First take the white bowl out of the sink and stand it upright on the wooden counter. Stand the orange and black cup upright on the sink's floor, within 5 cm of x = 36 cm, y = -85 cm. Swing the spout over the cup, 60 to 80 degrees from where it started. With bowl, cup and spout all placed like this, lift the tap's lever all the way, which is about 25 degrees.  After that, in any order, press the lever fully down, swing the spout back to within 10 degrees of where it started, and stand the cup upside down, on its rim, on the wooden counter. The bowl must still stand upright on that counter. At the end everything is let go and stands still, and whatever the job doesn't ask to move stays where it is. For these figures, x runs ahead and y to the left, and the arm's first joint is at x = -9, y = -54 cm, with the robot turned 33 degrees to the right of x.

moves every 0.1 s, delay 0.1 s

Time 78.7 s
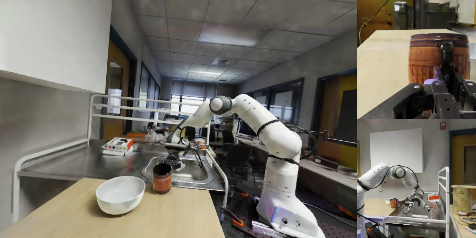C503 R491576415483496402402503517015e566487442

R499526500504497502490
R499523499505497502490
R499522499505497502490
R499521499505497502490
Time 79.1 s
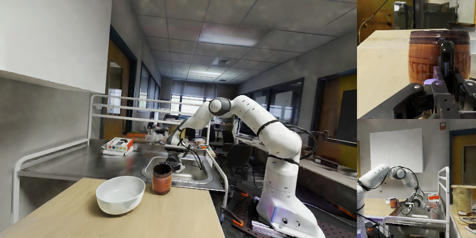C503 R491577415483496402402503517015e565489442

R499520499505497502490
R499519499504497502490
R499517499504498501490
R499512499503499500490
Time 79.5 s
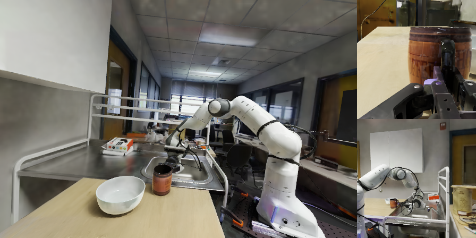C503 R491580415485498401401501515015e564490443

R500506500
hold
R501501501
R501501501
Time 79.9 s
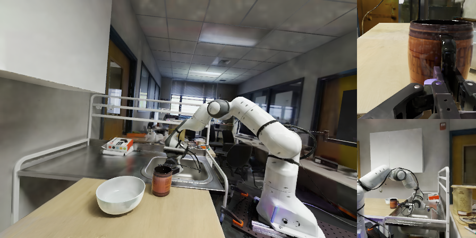C503 R491582414486499401401500514015e563491442

R501501502
R501501502501501500517
R501501501501501500517
R501501501501501500517
R501497500499500500509
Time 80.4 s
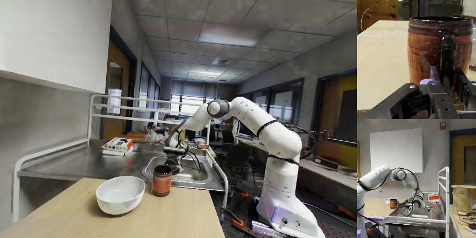C503 R490584415485501401401500515031e563491442

R501495499
R501494499
R501494499
R501494499
R501494499
R501494499
R501495500
R500496497
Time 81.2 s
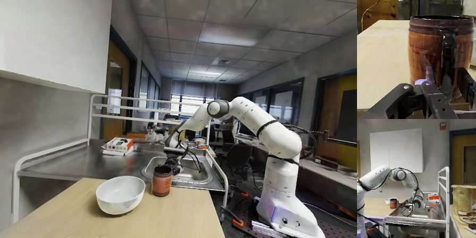C503 R491583414486500401401500514032e563491442

R499497494
R498497491
R498497489
R498498492500501500468
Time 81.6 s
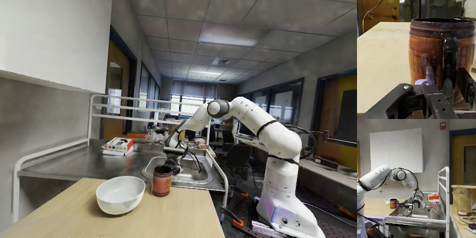C503 R491583413487499401401500513032e563491442

R498499495501502499468
R498499497501502500471
R497499498502502500481
R497499498502502500486
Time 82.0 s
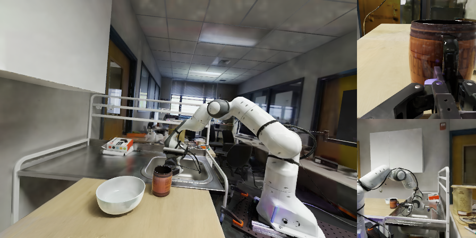C503 R491582412487498401401500513014e563491442

R497499498502502500486
R497499498502502500486
R497500499
R498500499
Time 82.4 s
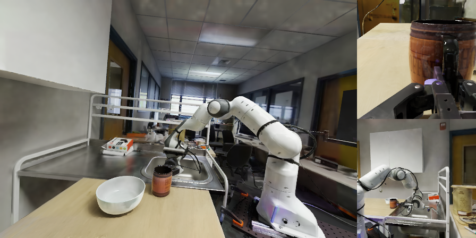C503 R491582411486499401401500514014e563490441

hold
hold
R499495501
R500489501
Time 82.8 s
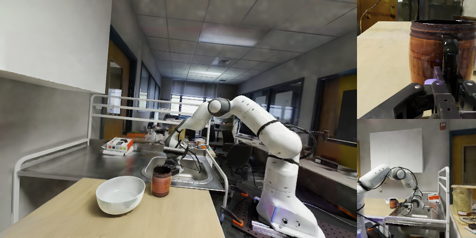C503 R490582411485500401401500515014e563489441

R500477501
R500465501
R501464501
R502466500
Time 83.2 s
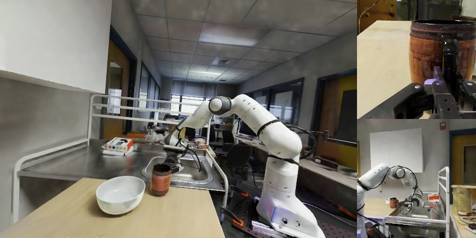C503 R490579411485502401401498515014e564486440

R503475500497499498490
R503483499496499497490
R503488499496499497490
R503491500496499497490
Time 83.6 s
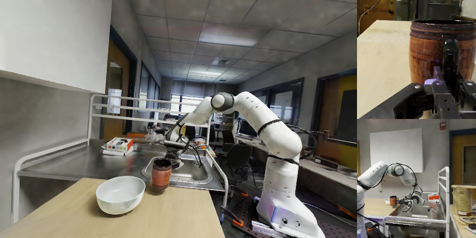C503 R490573411484503401401497515014e566482438

R502491500496499497490
R501490501496499497490
R501490501496499498490
R501492502497499499490
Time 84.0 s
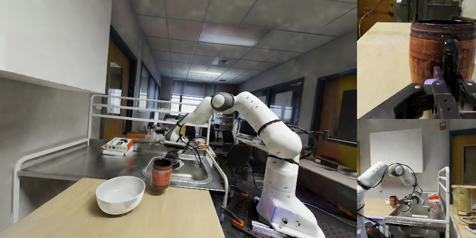C503 R490573411485502401401499515014e566482438

R501494502
R500497503
R500498503
R499500503
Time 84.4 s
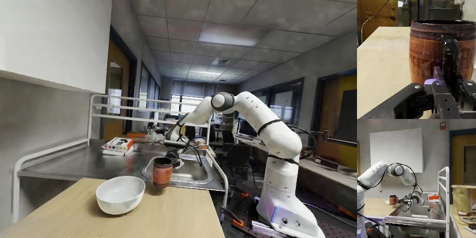C503 R490571411485500401401500515014e566482438

R499500502
hold
hold
hold
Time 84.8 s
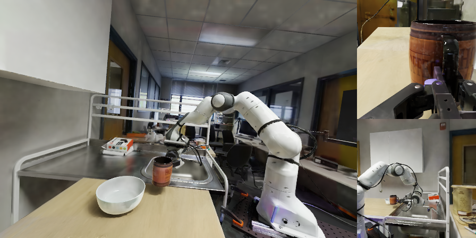C503 R490571411485500401401500515014e566482439

hold
R500501499501500504490
R500500499501500509490
R500497499503500522490
R500495500505500535490
R501493500507500548490
R502491500509500556490
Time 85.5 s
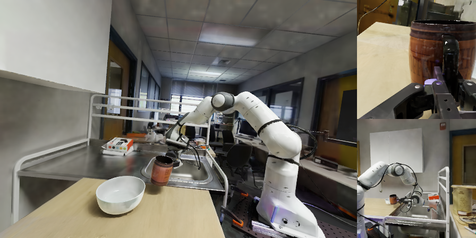C503 R489569411485499401403480515014e567482439

R503491500511500561490
R504491499512500563490
R504494499513500564490
R504497498513500564490
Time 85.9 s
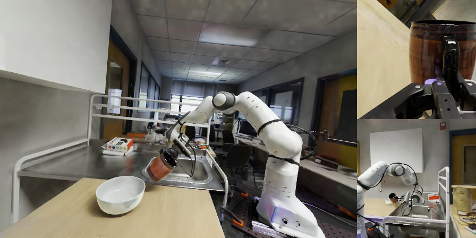C503 R489565412485496401437423513014e569481441

R504502498514501564490
R503505497514501564490
R503506497514501564490
R504507497513501565490
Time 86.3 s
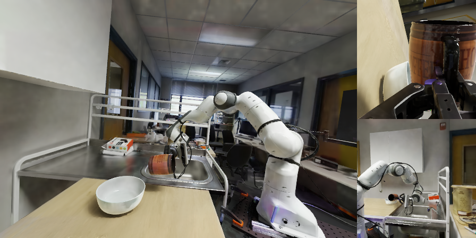C503 R489564412486496401487401505014e571480442

R504510496513501565490
R504513496513502565490
R504518496512502565490
R504522496512501565490
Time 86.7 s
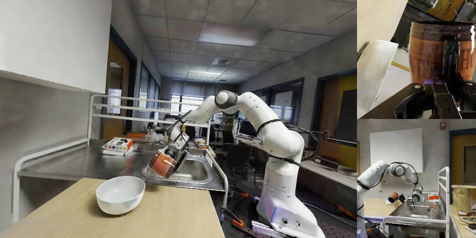C503 R489564412486498401548412495014e573480444

R503526496512501565490
R502527496512501565490
R501527496511501559490
R501525496510501554490
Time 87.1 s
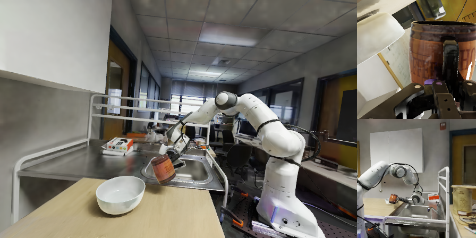C503 R490568412486498401590458488014e574482446

R500529497508501539490
R500533497506500527490
R499532497504500516490
R498530498503500510490
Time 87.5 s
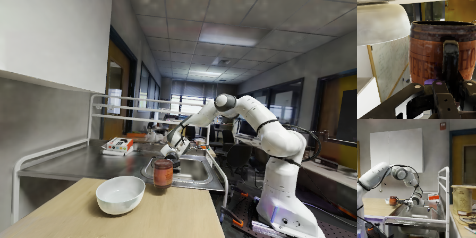C503 R491575412485498401599493485014e574486449

R497525498503500507490
R497522499503499506490
R498517499504499505490
R498514499504499505490e501508505
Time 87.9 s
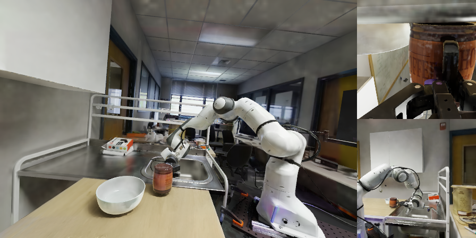C503 R490579412485498401599495485014e573490451

R498511498504499505490e502506504
R498510498503499505490
R498509498503500504490
R498510498503500504490
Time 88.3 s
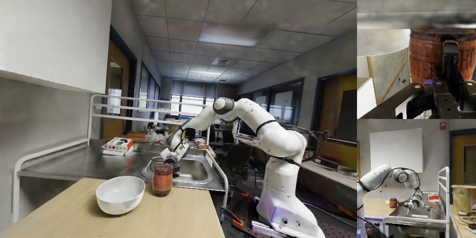C503 R490580412485499401599496486014e574491451

R499509498502500504490
R500506498501500503490
R500503499
hold
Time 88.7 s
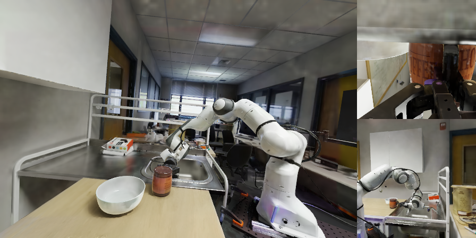C503 R490582411485500401599499485014e574491452

hold
hold
hold
R500504500
R500507500
R500508500
R500511500
R500500500
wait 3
R500500500500500500531
R500500500500500500531
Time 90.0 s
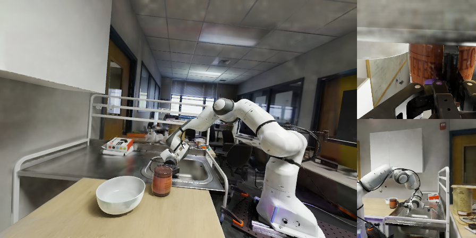C503 R490582411485499401599500485014e574492452

R500500500500500500531
R501501500500500500522
R501501500500500500513
hold
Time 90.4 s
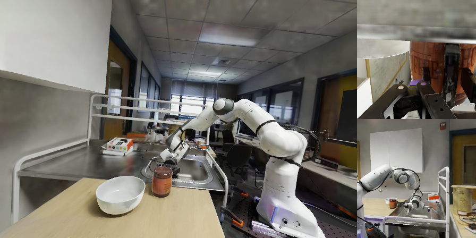C503 R490581411485499401599500485042e574492452

hold
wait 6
R502500508
R503498516
R505487531500500500540
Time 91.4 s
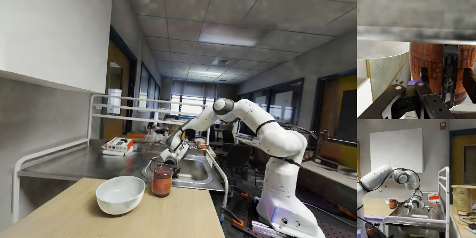C503 R490582412485500401599500485044e574492452

R507476543499499500540
R507458539499499499540
R505444529499499498532
R504447515500498498523
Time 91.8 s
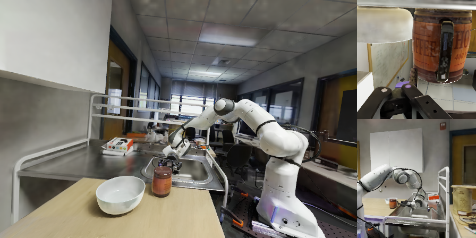C503 R492575424483498401599502483074e577490454

R501453504501498497514
R500468498500498497505
R501479495499499497500
R502488494498499497500
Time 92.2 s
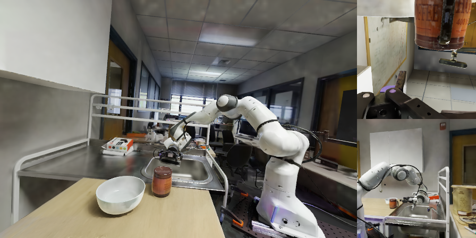C503 R491565426485500401599503485088e579485453

R503491494498500497500
R502491495498500497500
R502491496498500497500
R501491497499500497500
